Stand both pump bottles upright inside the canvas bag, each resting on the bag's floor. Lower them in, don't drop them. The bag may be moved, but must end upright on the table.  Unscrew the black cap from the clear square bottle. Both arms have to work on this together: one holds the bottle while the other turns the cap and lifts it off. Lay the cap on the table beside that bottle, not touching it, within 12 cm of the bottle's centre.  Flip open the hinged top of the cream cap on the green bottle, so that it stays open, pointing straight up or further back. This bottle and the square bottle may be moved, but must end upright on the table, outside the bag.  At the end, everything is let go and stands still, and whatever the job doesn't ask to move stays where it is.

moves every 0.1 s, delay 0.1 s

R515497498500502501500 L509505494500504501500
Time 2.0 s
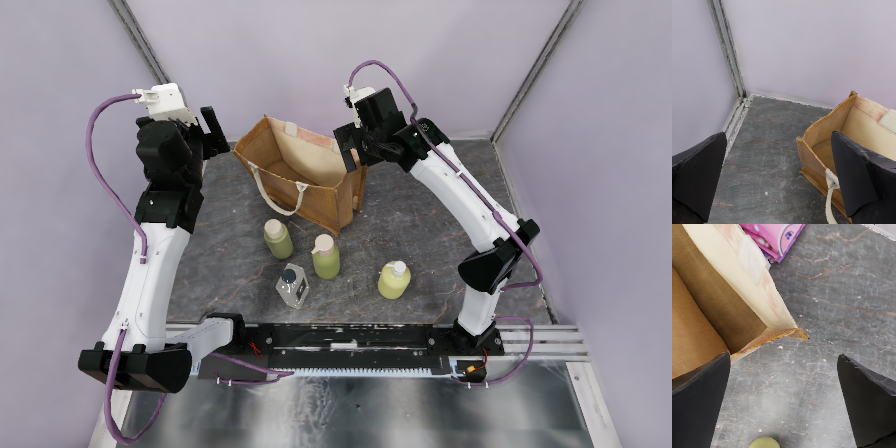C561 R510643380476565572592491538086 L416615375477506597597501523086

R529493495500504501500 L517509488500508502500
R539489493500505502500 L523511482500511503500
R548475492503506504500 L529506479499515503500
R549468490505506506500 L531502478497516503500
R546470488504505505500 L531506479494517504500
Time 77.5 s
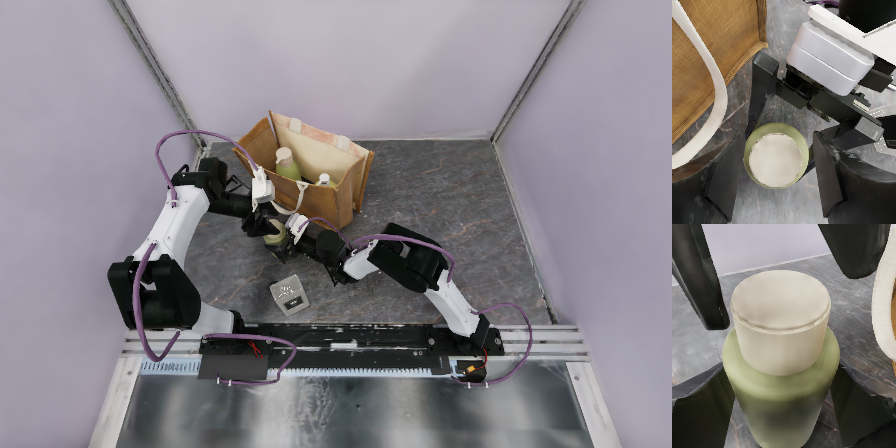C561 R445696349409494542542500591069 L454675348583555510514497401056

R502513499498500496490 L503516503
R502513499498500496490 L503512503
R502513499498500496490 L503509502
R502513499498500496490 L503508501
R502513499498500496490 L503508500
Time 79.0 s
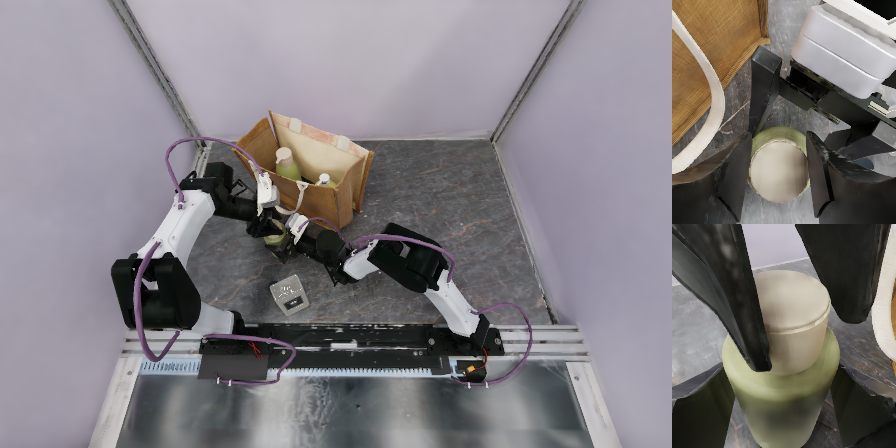C561 R445696349409494542542500591069 L455679348582556510513500401044

R502512498498500496490 L500501499499500500495
R502513499498500496490 L499497499499500500508
R502513499498500496490 L499494500
R502513499498500496490 L499491500
R502513499498500496490 L499488499
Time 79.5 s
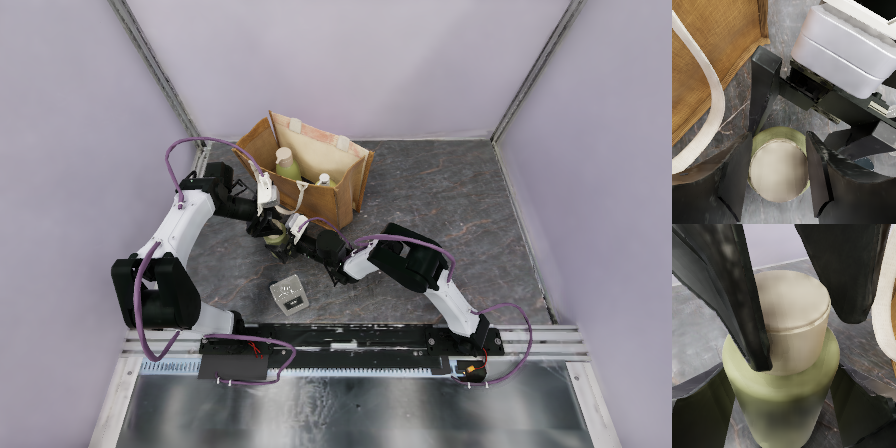C561 R445696349409494542542500591069 L455679348582556510512499401044

R502512499498500496490 L499488499
R502513499498500496490 L500488499
R502513499498500496490 L500489499
R502513499498500496490 L500490499
R502513499498500496490 L500490500
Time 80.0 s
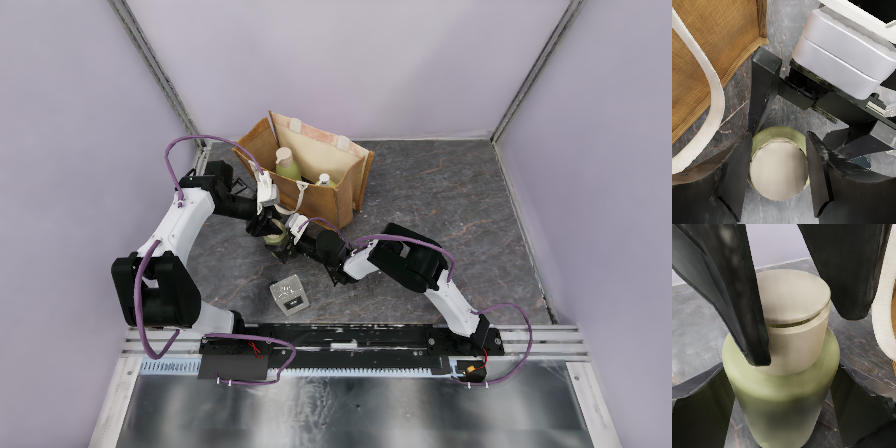C561 R445696349409494542542500591069 L455679348582557509512498401044

R502513499498500496490 L500490500
R502513499498500496490 L500491499
R502513499498500496490 L501494500
R502513499498500496490 L501496500
R502513499498500496490 L502496500
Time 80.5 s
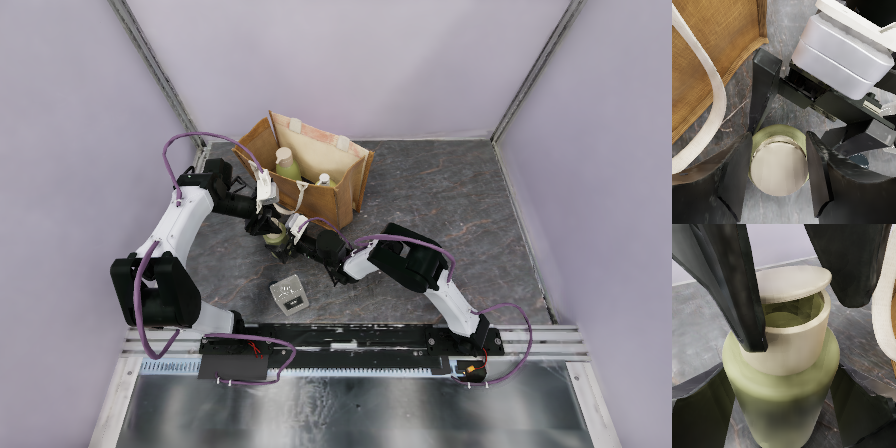C561 R445696349409494542542500591069 L454677348581558509512498401044

R502512499498500496490 L502497500
R502513499498500496490 L502497500
R502513499498500496490 L501497500
R502513499498500496490 L501497500
R502513499498500496490 L501497500
R502513499498500496490 L502497500
R502513499498500496490 L502497500
R502513499498500496490 L501497500
R502512499498500496490 L501498500
R502513498498500496490 L501498500
R502513499498500496490
R502513499498500496490
R502513499498500496490
R502513499498500496490 L501500500500500499514
